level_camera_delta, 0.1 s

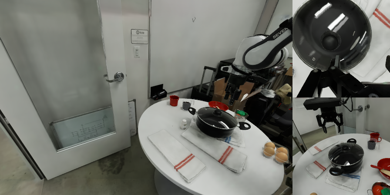R 485 336 601, -2 100 -2, -28 -3 -96, 72. Camera 602, 1 47 88, 100 -2 0

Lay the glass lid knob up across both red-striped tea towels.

R503524534502490499501
